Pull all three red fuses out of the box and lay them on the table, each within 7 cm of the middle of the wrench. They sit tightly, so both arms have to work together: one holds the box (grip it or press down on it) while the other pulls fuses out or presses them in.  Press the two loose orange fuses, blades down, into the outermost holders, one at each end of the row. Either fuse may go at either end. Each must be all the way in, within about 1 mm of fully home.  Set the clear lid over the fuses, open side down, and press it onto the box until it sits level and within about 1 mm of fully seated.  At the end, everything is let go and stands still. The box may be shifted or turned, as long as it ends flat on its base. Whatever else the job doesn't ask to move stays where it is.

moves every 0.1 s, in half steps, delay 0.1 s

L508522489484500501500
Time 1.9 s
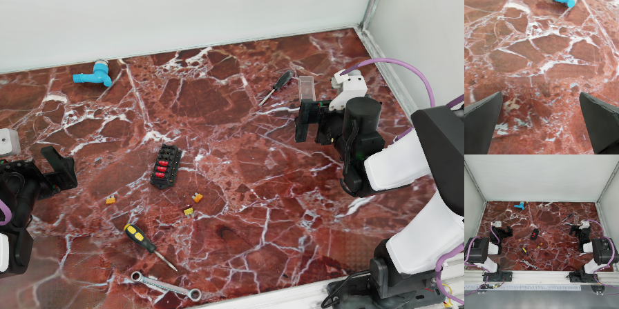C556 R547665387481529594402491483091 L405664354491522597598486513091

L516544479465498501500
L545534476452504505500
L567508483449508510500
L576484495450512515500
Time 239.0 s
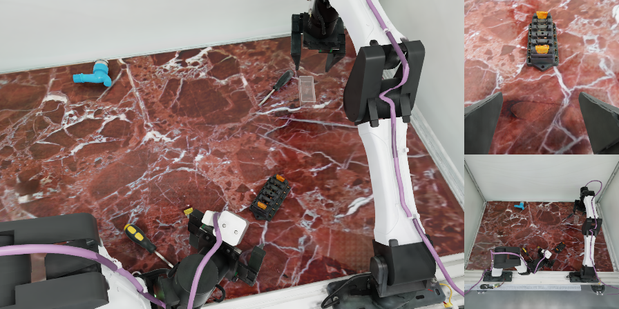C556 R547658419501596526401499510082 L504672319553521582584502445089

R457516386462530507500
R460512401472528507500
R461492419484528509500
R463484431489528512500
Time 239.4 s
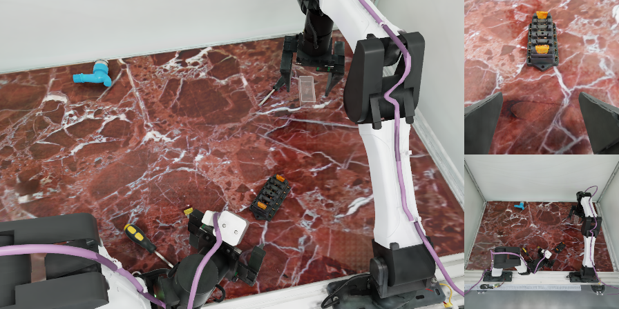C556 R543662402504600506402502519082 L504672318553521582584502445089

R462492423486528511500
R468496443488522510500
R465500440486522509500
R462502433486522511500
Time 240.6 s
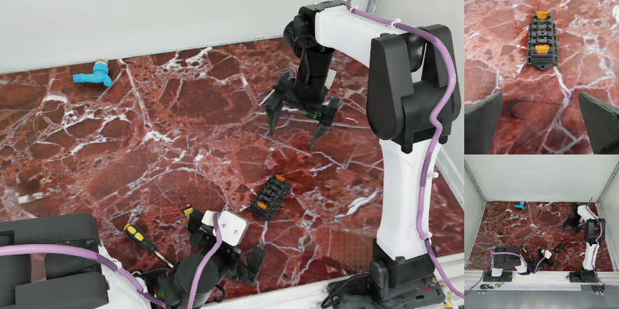C556 R530664365490597480412501547082 L504672318553521582584502445089

R472498448486518511500
R476500455488516510500
R481502451486514507500
R482500456486512507500
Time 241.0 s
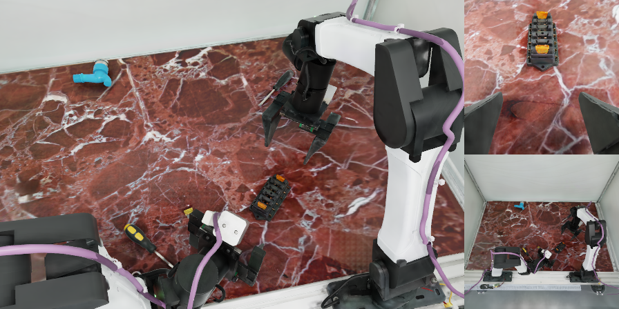C556 R528664358485596476414500552082 L504672318553521582584502445089

R483498464489510506500
R486498469489508506500
R488498469491508504500
R490498467491506504500
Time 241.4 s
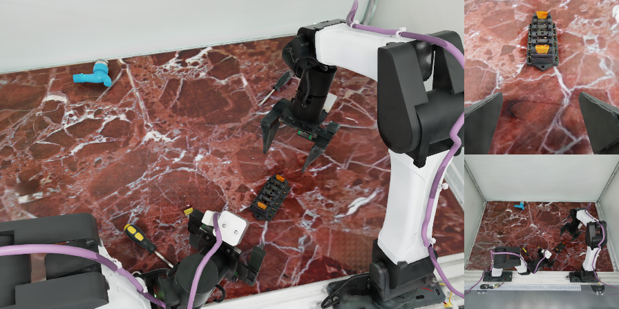C556 R526664355484595475415500553082 L504672318553521582584502445089

R494500466489506502500
R494498468489504502500
R495498475489504502500
R494498478491504502500
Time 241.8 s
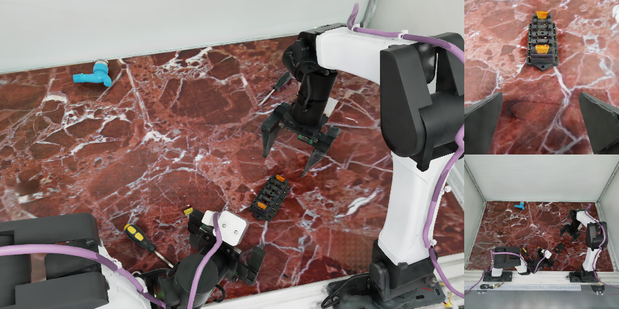C556 R526664353483595473416500554082 L504672318553521582584502445089

R493498482491504502500
R493498482491504502500
R493498484491504502500
R493498484492504500500
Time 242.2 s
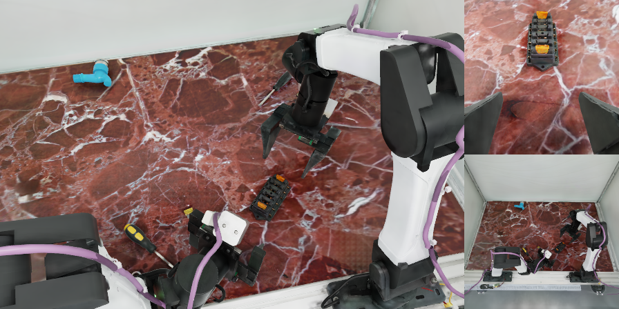C556 R526664352483595473416500554082 L504672318553521582584502445089

R495498485494504501500
R498498487494504501500
R500498490
R501496496
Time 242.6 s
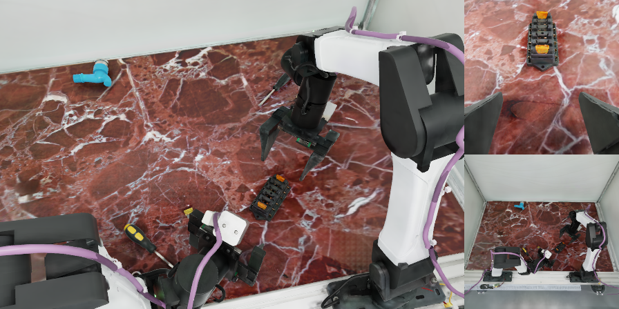C556 R525664351482594471416501555082 L504672318553521582584502445089

R503496496
R504498499
hold
hold
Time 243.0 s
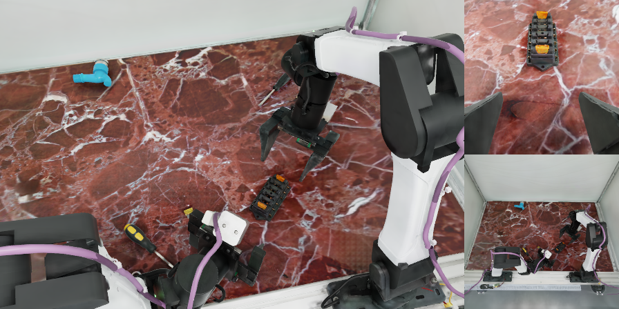C556 R525664350481594470417501556082 L504672318553521582584502445089

R499516506504498501500
R496534511506498501500
R495554513506498501500
R495568517508498502500
R497576518506498501500
